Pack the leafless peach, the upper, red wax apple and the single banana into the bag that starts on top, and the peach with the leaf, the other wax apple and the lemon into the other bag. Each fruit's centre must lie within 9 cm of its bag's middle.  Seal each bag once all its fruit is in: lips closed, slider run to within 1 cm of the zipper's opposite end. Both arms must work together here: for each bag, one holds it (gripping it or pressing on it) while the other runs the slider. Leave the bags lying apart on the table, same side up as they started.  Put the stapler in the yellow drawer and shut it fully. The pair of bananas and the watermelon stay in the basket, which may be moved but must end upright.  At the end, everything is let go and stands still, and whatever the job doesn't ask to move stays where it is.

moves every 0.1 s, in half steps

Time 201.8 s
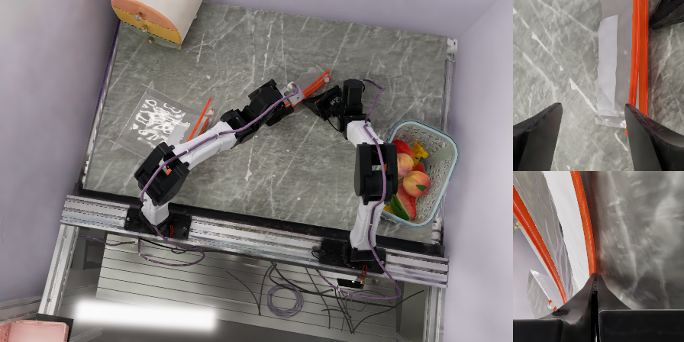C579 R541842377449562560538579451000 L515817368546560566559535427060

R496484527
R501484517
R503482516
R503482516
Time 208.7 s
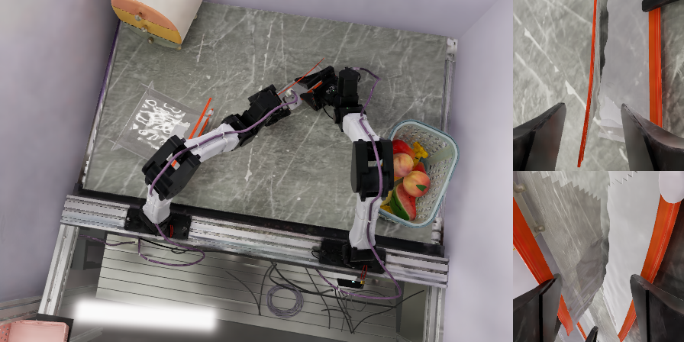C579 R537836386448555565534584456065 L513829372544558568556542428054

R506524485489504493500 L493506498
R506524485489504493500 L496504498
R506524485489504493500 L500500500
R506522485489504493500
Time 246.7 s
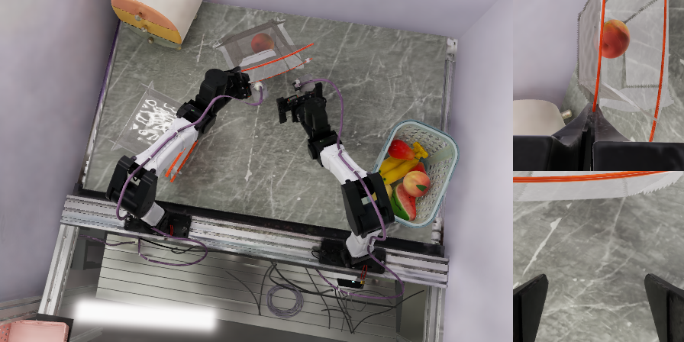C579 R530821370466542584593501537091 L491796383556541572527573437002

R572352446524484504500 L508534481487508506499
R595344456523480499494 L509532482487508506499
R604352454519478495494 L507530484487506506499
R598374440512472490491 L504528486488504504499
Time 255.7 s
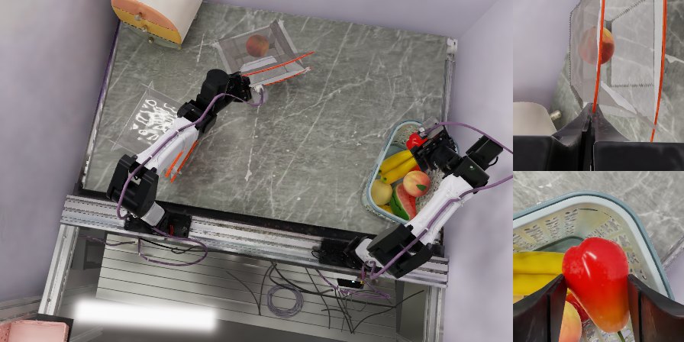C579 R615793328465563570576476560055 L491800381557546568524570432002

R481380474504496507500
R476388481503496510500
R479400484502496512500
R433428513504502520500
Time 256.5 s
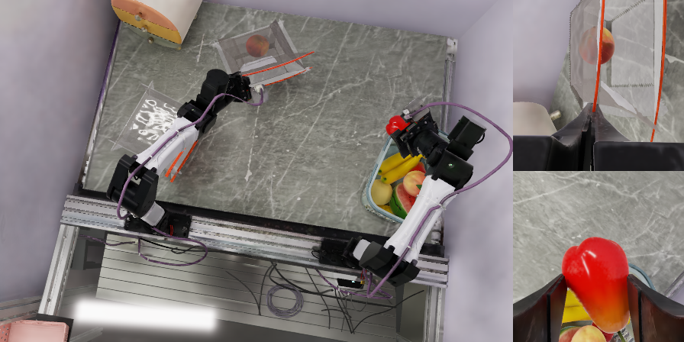C579 R591773334459556572578481560055 L491800381557546568524570432002

R374446595521534529500
R382450602521536529500
R383452603521538529500
R392466599523540528500
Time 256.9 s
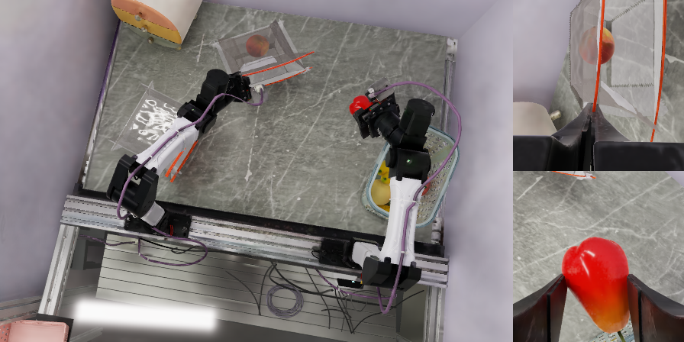C579 R568769346459548578584488552055 L491800381557546568524570432002

R399478595524540527500
R414516591522536524500
R424544590521534522500
R432574584519530520500
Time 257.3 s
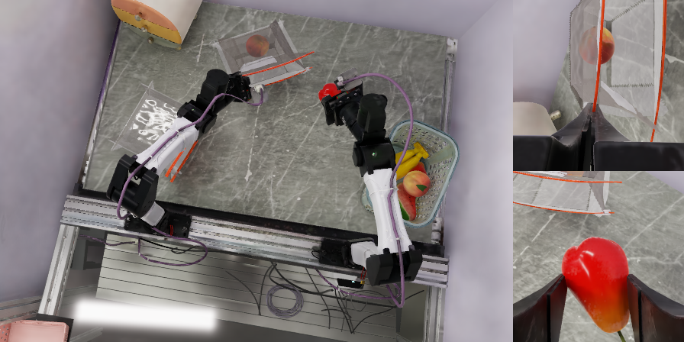C579 R550777356463542583590494543055 L491800381557546568524570432002

R436586580522528518500
R437590577525524518500
R437588575528522518500
R435584576531522519500
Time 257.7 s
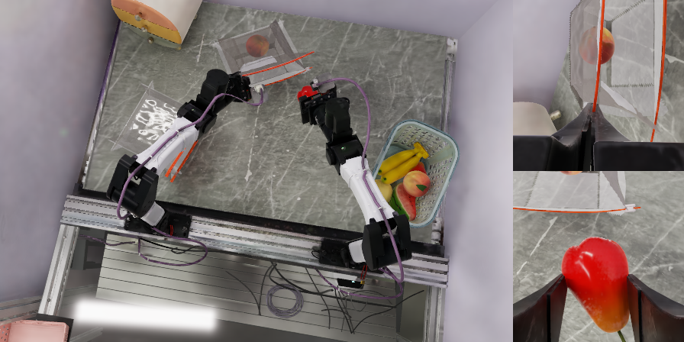C579 R538801364468542585593497536055 L491800381557546568524570432002

R433582576532520517500
R456534559531516516500
R480488542530514514500
R503446529529512513500
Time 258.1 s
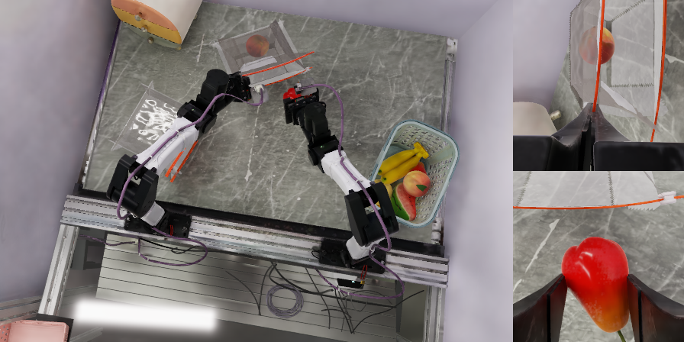C579 R530816369471538588595498532055 L491800381557546568524570432002

R506434526526510513500
R505450516520506509500
R504458512516506507500
R505464509512504506500
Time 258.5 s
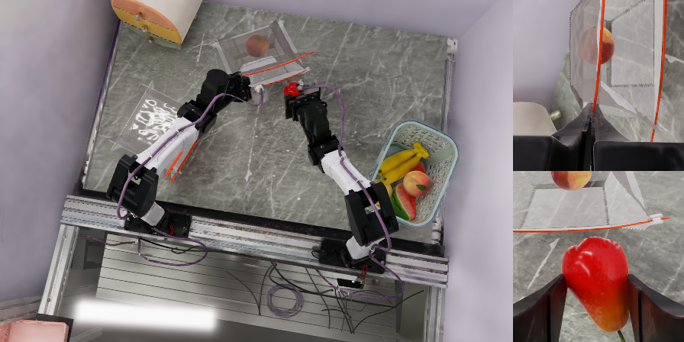C579 R530811372472530591596499530055 L491800381557546568524570432002

R507474505508504504500
R504482502
R504486499
R503494497
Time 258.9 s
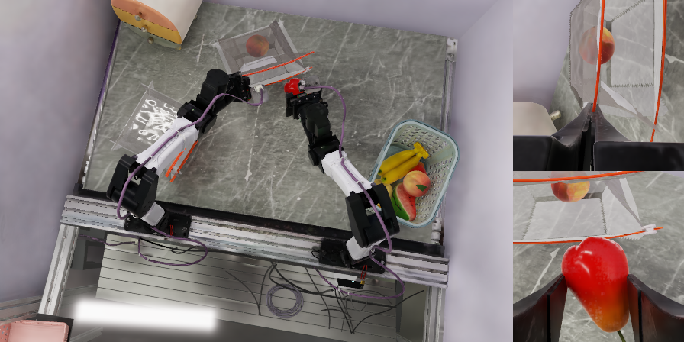C579 R531808372473527592596500528055 L491800381557546568524570432002

hold
R502508499
R502508499
R500506500
R500506500
R500506500
R500506500
R500506500
R500506500
R493512526
R485516551
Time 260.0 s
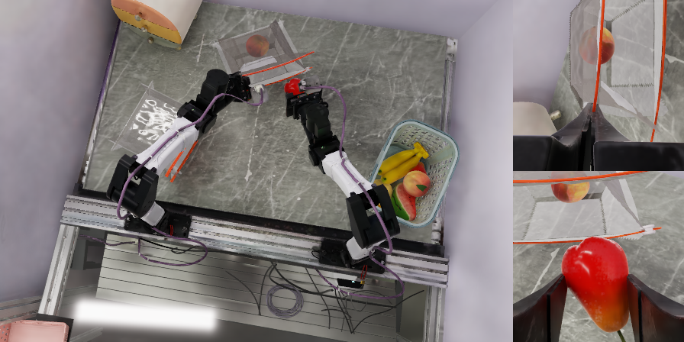C579 R531808373473527592596500528055 L491800381557546568524570432002

R477520573
R473520587
R475518580
R477516576
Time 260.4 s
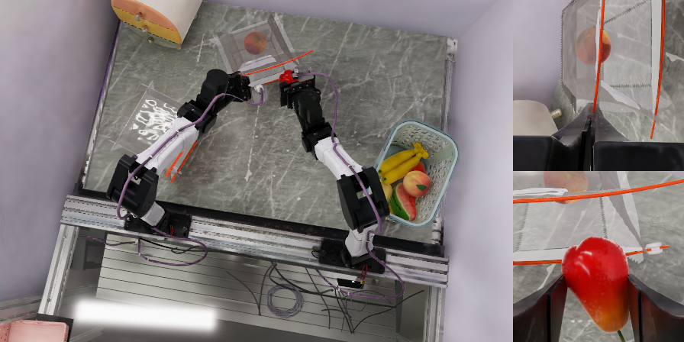C579 R527813383473529592596499528055 L491800382556546568524570433002

R479516569
R481522562
R486532555
R486536550 L504498499
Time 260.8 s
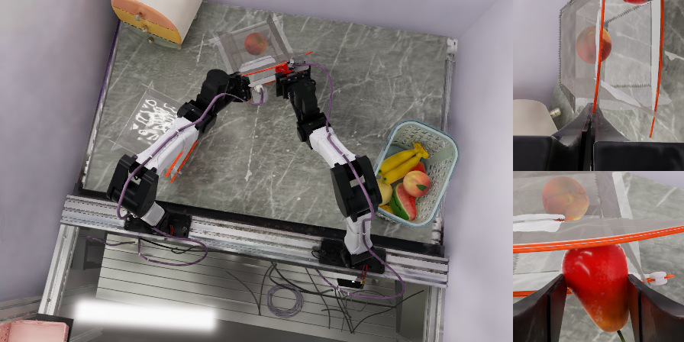C579 R524815391473527592596500528055 L491801381556547568524570432002

R488540549 L504496499
R488542546 L506496501
R494538533 L506494501
R496532521 L506494501
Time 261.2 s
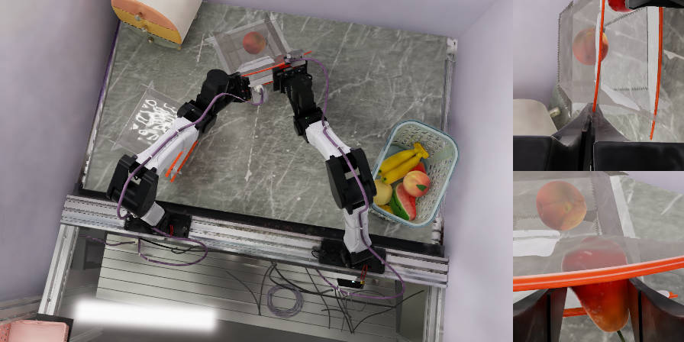C579 R522818396473526593596500528055 L491801381556548568524569432002

R500526513 L504494502
R502524512 L504494502
R503524513 L506494501
R503524513 L506494501
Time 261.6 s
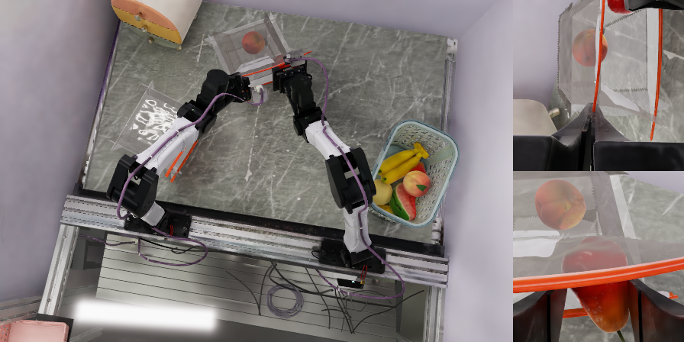C579 R522818396472526592596500529055 L491801381556548568524569432002

R503522510499500498520 L506494501
R505516506499502498520 L504494502
R508510504499502498516 L503494503
R511494504 L491502502
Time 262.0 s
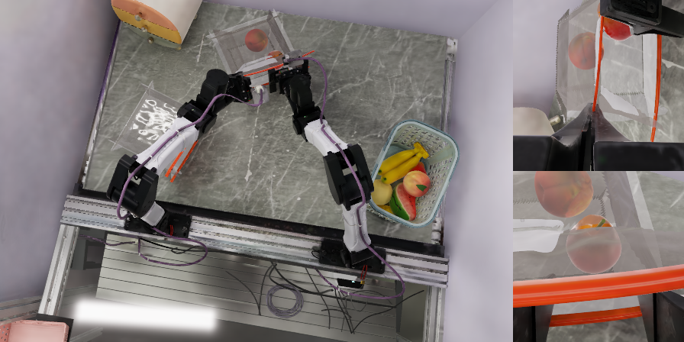C579 R521823397471529591595501530074 L493800381560545566523569432002

R508484504 L488504504499494506499
R507484502 L490504503499494506499
R507486502 L490504503499494506499
R507486502 L490504503499494506499
R507486502 L490504503498494504499
R507486502 L490504503498496504499
